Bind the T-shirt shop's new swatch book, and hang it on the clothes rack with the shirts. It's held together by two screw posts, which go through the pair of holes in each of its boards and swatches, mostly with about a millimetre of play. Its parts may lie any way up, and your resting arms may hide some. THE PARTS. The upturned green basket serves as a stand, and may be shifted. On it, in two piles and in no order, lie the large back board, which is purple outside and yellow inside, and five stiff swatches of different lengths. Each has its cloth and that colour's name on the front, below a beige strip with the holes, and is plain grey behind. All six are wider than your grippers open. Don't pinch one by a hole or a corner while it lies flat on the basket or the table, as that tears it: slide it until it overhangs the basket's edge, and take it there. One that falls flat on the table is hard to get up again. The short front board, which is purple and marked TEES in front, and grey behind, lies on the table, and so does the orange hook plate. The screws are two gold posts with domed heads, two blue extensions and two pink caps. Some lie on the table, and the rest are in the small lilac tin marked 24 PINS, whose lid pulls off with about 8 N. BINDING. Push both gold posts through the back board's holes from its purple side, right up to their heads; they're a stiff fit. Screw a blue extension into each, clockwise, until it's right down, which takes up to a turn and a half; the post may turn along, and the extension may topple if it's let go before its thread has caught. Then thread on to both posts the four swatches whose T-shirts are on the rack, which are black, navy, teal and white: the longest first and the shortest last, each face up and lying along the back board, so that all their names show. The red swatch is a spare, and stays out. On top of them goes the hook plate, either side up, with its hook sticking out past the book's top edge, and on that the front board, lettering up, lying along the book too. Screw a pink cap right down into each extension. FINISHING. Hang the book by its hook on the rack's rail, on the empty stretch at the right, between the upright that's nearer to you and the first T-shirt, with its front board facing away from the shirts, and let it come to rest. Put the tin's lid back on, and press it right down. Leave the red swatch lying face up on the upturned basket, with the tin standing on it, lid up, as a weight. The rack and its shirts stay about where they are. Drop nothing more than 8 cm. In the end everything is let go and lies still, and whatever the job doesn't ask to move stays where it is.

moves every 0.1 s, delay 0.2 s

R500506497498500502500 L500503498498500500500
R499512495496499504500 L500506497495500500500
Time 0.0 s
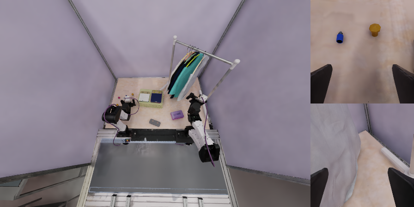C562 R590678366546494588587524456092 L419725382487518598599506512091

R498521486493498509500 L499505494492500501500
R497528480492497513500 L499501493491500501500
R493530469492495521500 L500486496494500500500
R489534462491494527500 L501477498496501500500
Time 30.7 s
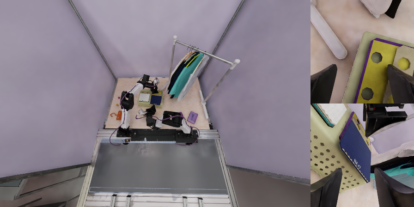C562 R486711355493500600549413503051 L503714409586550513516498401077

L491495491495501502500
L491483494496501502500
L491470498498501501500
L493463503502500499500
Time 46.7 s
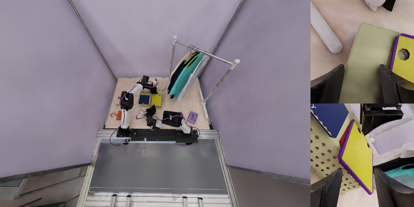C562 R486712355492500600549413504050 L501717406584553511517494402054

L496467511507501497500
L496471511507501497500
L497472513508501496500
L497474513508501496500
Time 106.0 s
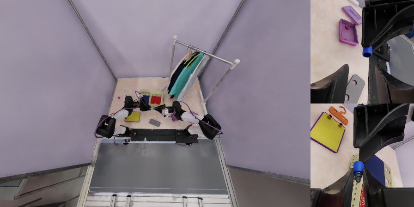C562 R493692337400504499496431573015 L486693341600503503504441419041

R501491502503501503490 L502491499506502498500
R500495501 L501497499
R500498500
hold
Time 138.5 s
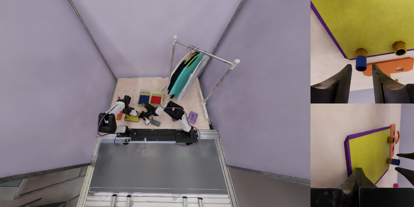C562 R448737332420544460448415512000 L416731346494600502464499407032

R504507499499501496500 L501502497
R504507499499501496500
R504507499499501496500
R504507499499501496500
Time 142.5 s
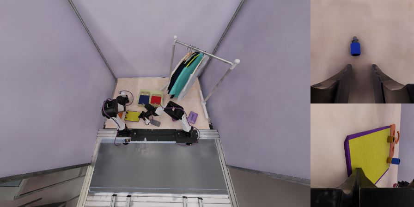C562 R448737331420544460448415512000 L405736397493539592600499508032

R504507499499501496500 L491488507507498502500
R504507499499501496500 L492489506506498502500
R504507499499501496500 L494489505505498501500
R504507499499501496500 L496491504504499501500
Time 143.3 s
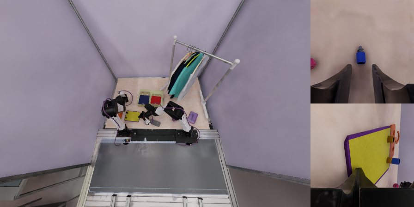C562 R448737331420544460448415512000 L403733399491532594600499509032

R504507499499501496500
R504507499499501496500
R504507499499501496500 L500494504504500501500
R504507499499501496500 L499488508509500502500
R504507499499501496500 L498487511514499502500
R504507499499501496500 L498488512518499503500
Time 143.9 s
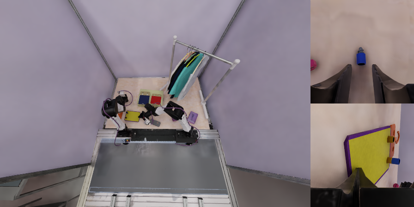C562 R448737331420544460448415512000 L403732400491531595600499509032

R504507499499501496500 L499497508514499502500
R504507499499501496500 L499501505510499501500
R504508499499501496500 L499500503506499501500
R504507499499501496500 L500500502505499500500
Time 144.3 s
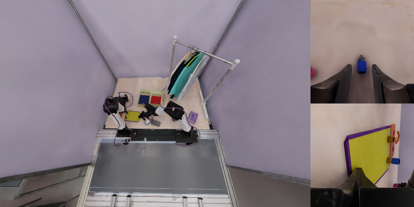C562 R448737331420544460448415512000 L402733403491521597600499510032

R504507499499501496500 L500502501503499500500
R504507499499501496500 L500505501
R504507499499501496500 L500505501
R504507499499501496500 L500504502
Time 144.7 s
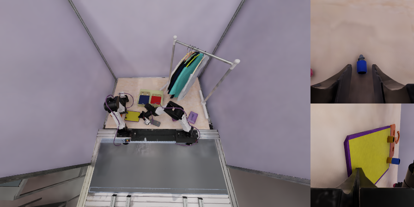C562 R448737331420544460448415512000 L402735403491517598600499510032

R504507499499501496500 L500504503
R504507499499501496500 L499502503
R504507499499501496500 L499502503
R504507499499501496500 L499502502
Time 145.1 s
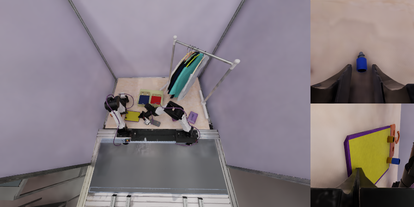C562 R448737331420544460448415512000 L402737403490516598600499510032

R504507499499501496500 L500502502
R504507499499501496500 L499502502
R504507499499501496500 L500502502
R504507499499501496500 L499502502
R504507499499501496500 L499502502
R504507499499501496500 L499502501
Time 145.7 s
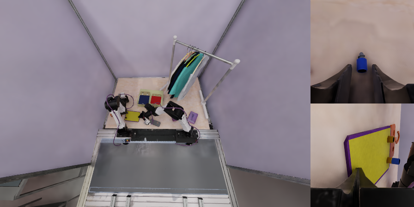C562 R448737331420544460448415512000 L402737403490515598599499510032

R504507499499501496500 L500502501
R504507499499501496500 L500502500
R504507499499501496500 L501502500
R504507499499501496500 L501502500
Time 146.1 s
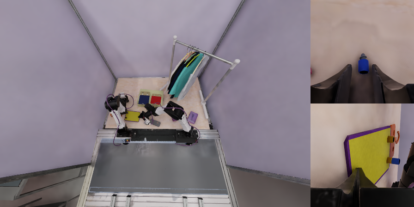C562 R448737331420544460448415512000 L401737404489515598599499511032

R504507499499501496500 L501502500
R504507499499501496500 L501502500
R504507499499501496500 L501502499
R504507499499501496500 L501502499
R504507499499501496500 L501502499498500500477
R504507499499501496500 L502502499498500500477
R504507499499501496500 L503503499498500500475
R504507499499501496500 L503503499498501500485
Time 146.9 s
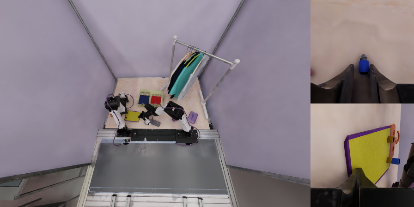C562 R448737331420544460448415512000 L401737404489515598599499512020

R504507499499501496500 L503503499498501500485
R504507499499501496500 L503503499498501500485
R504507499499501496500 L503503499
R504507499499501496500 L503503499
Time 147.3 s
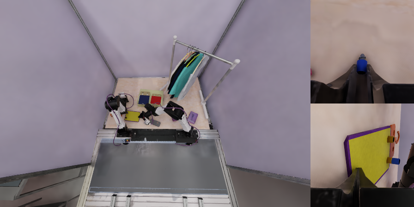C562 R448737331420544460448415512000 L401737404488515598599499512016

R504507499499501496500 L503508497494501499490
R504507499499501496500 L503513495490501498490
R504507499499501496500 L503512493485501497490
R504507499499501496500 L504511491481501497490
R504507499499501496500 L504500489480500495490
R504507499499501496500 L503490488480499494490
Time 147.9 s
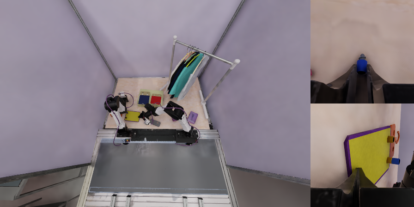C562 R448737331420544460448415512000 L401737404489521597599499512016

R504507499499501496500 L504480480482495485490
R504507499499501496500 L504471475485490478490
R504507499499501496500 L505466465486482469490
R504508499499501496500 L504467457485477463490
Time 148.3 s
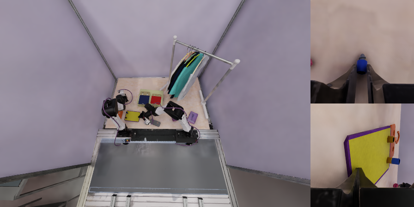C562 R448737331420544460448415512000 L403734400490541591599493514016

R504507499499501496500 L505473447482469457490
R504507499499501496500 L504478439479463453490
R504507499499501496500 L505485433477457452490
R504507499499501496500 L507489429476454452490
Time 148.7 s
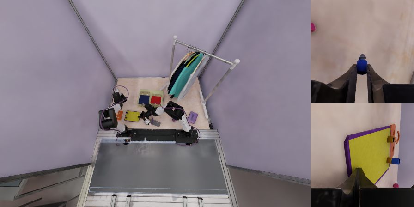C562 R448737331420544460448415512000 L406723387490557582587465535016

R504507499499501496500 L509493428475450454490
R504507499499501496500 L509494427475447456490
R504507499499501496500 L509494432476446460490
R504507499499501496500 L508494435478445464490
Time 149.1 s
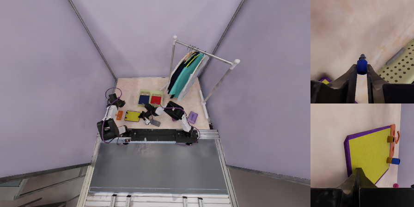C562 R448737331420544460448415512000 L409718367490579560543449574016

R504507499499501496500 L508496442480446469490
R504507499499501496500 L507497448482448473490
R504507499499501496500 L506500457485452478490
R504507499499501496500 L503502463487455481490
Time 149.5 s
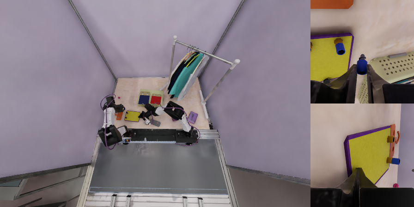C562 R448737331420544460448415512000 L412717348494594535485465592016

R504507499499501496500 L502507470489460485490
R504507499499501496500 L501513473490464487490
R504507499499501496500 L503521475490471489490
R504507499499501496500 L504528475490475490490
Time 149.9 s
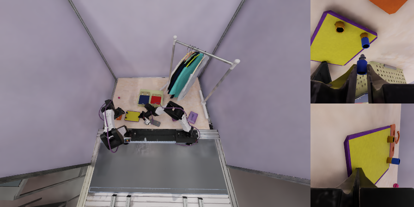C562 R448737331420544460448415512000 L413717337499598520444483581016

R504507499499501496500 L504526482493483493490
R504507499499501496500 L503523489496489495490
R504507499499501496500 L501515496499494498490
R504507499499501496500 L499509500501496499490
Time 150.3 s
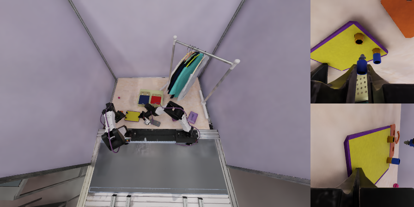C562 R448737331420544460448415512000 L414723331503599511427495568016

R504507499499501496500 L498506502502497499490
R504507499499501496500 L498505502502497499490
R504507499499501496500 L499505501
R504507499499501496500 L499505501
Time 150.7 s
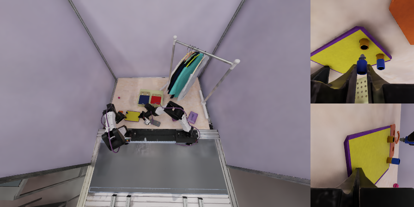C562 R448737331420544460448415512000 L414725330504600509425497566016

R504507499499501496500 L499504501
R504507499499501496500 L499502502
R504507499499501496500
R504507499499501496500
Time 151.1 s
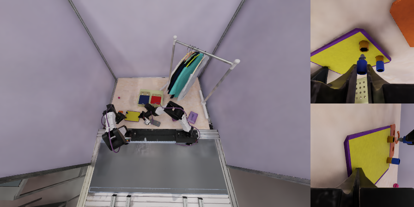C562 R448737331420544460448415512000 L414726330504599510424497565016

R504507499499501496500
R504507499499501496500
R504507499499501496500
R504507499499501496500 L499502497498501500490
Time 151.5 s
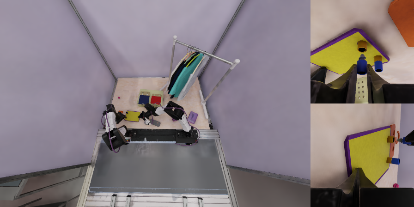C562 R448737331420544460448415512000 L413726330504599511424496564016

R504507499499501496500 L498504495497501500490
R504507499499501496500 L498504496497501500490
R504507499499501496500 L500504496497501499490
R504507499499501496500 L500503497498502500490
R504507499499501496500 L500502497
R504507499499501496500 L500502498
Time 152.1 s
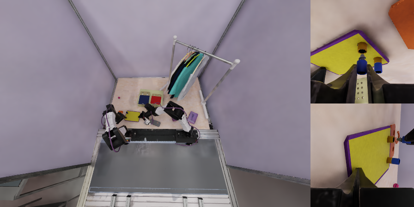C562 R448737331420544460448415512000 L413727330505599510423497563016

R504507499499501496500 L500501498
R504507499499501496500 L500501498
R504507499499501496500
R504507499499501496500
R504507499499501496500
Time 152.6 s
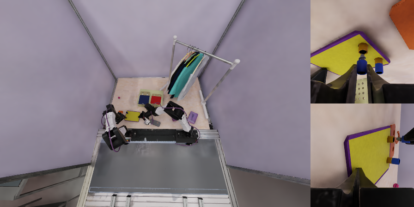C562 R448737331420544460448415512000 L413727330505599509423498564016

R504507499499501496500
R504507499499501496500
R504507499499501496500
R504507499499501496500 L499501500
R504507499499501496500
R504507499499501496500 L500502500
R504507499499501496500 L500503499
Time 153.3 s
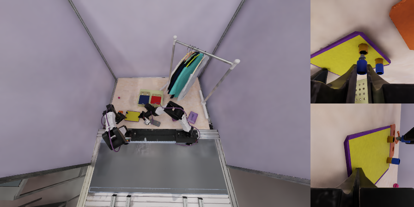C562 R448737331420544460448415512000 L413727329505599509424498565016

R504507499499501496500 L500504499
R504507499499501496500 L500503500
R504507499499501496500 L499503501
R504507499499501496500 L499503501
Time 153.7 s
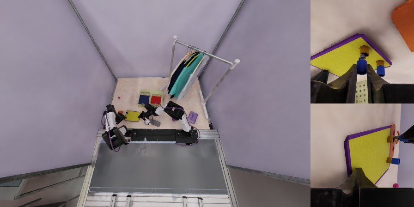C562 R448737331420544460448415512000 L413728329505600508424498565016

R504507499499501496500 L499503501
R504507499499501496500 L499503501
R504507499499501496500 L499504501
R504507499499501496500 L499505501
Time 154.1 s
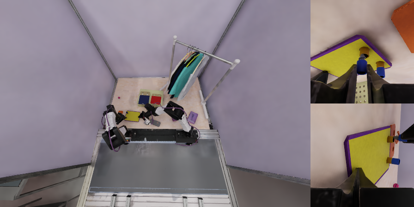C562 R448737331420544460448415512000 L413728329505600508424498565015

R504507499499501496500 L499506502
R504507499499501496500 L499507502
R504507499499501496500 L499508502500507500490
R504507499499501496500 L499509502500514501490
R504507499499501496500 L498508502499533501490
R504507499499501496500 L497508503498549501490
R504507499499501496500 L496508504496564501490
R504507499499501496500 L495508505496573502490
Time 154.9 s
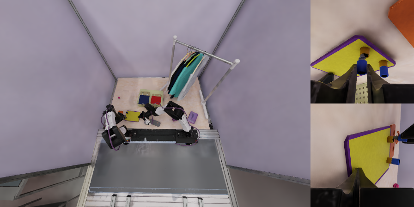C562 R448737331420544460448415512000 L413729329506600507436498576015

R504507499499501496500 L495504506497579502490
R504507499499501496500 L494501504498582504490
R504507499499501496500 L495501505497584504490
R504507499499501496500 L495501506497584503490
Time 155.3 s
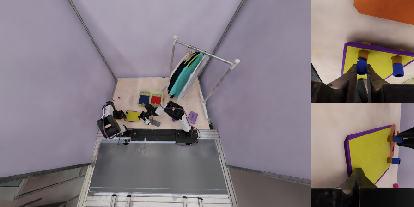C562 R448737331420544459448415511000 L413731331511599497495504600015

R504507499499501496500 L497501506497584502490
R504507499499501496500 L498501507497583501490
R504507499499501496500 L500502507497583501490
R504507499499501496500 L501502508496583500490
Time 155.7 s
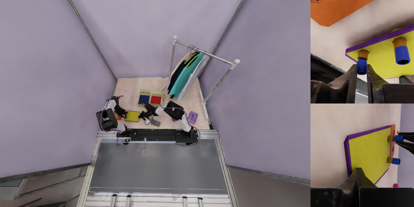C562 R448737331420544459448415511000 L413731332503599487568507573015

R504507499499501496500 L503503507496583500490
R504507499499501496500 L504503507495583499490
R504507499499501496500 L505503506495582499490
R504507499499501496500 L506504504495582498490
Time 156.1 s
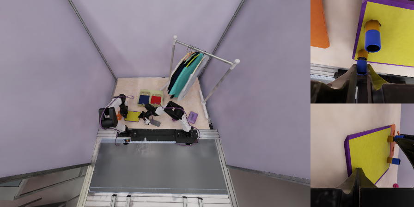C562 R448737331420544459448415511000 L414731333490599486600510500015

R504507499499501496500 L506504501495582498490
R504507499499501496500 L506504500494582498490
R504507499499501496500 L506504498493581498490
R504507499499501496500 L506504496492581498490
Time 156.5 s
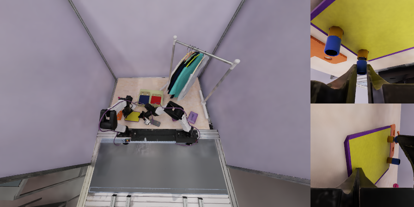C562 R448737331420544459448415511000 L415731333481598492569508428015

R504507499499501496500 L505504495493574498490
R504507499499501496500 L504505494493567499490
R504507499499501496500 L504505495494551499490
R504507499498501496500 L504505496494538499490
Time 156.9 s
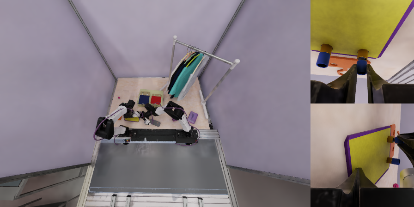C562 R448737331420544459448415511000 L415731332479598504502505400015

R504507499499501496500 L504505496495523499490
R504507499499501496500 L505505496495514499490
R504508499498501496500 L505504496497508499490
R504507499499501496500 L504505496497505498490
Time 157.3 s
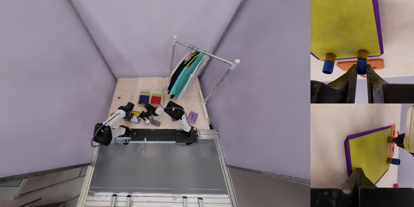C562 R448737331420544459448415511000 L415731332481598508468502405015

R504507499499501496500 L504505496497504498490
R504507499499501496500 L504505496498503498490
R504507499499501496500 L504504496498502498490
R504507499498501496500 L503504496
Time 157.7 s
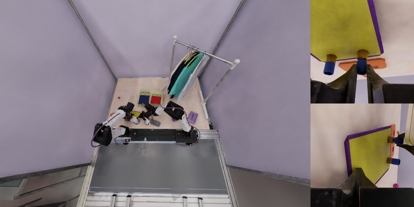C562 R448737331420544460448415511000 L415731332481598508464500407015

R504507499498501496500 L503504496
R504507499499501496500 L503504496
R504507499499501496500 L503504496
R504507499499501496500 L503504496
R504507499498501496500 L503504496
R504507499498501496500 L504503496
R504507499499501496500 L504501496
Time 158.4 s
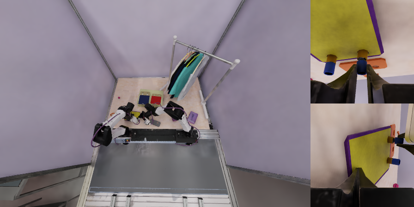C562 R448737331420544460448415511000 L415731332481598508463500407015

R504507499499501496500 L504501496499500498537
R504507499498501496500 L504501496498500498537
R504507499499501496500 L504501497499500498533
R504507499499501496500 L504499499
R504507499499501496500 L503498500
R504507499498501496500 L503498500
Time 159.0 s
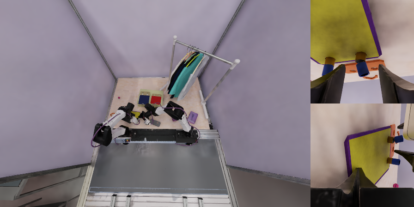C562 R448737331420544460448415511000 L415732331481598507463499407051

R504507499498501496500 L503498500
R504507499499501496500 L502498500499501497500
R504507499499501496500 L502498500498501496500
R504507499499501496500 L499497501496500493500
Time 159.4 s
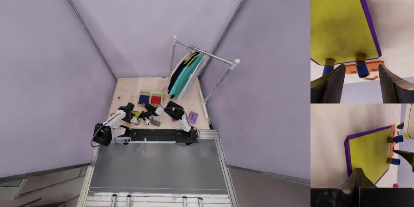C562 R448737331420544459448415511000 L416732331482598506462499407051

R504507499498501496500 L497495504496499491500
R504507499498501496500 L496494507498486491500
R504507499499501496500 L498494508500476492500
R504507499499501496500 L501496508502458494500
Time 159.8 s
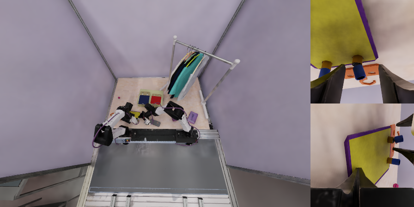C562 R448737331420544459448415511000 L415732330488599502465498406051

R504507499499501496500 L502496508505443495500
R504507499499501496500 L502496509507430497500
R504507499499501496500 L501496510509422498500
R504507499498501496500 L500496511509418499500
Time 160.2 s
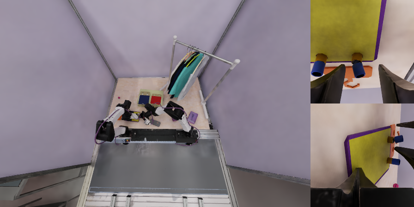C562 R448737331420544459448415511000 L415732330492600497499497400051

R504507499499501496500 L500496511509416500500
R504507499499501496500 L500496511509416500500
R504507499499501496500 L500497511509416500500
R504507499499501496500 L500497511510416501500
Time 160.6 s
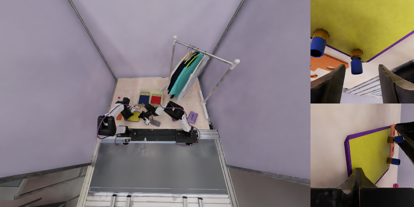C562 R448737331420544459448415511000 L414732330493600496567502426051

R504507499499501496500 L499497513510416501500
R504507499498501496500 L499497513509416501500
R504507499499501496500 L498497513509415501500
R504507499499501496500 L498497512508415502500
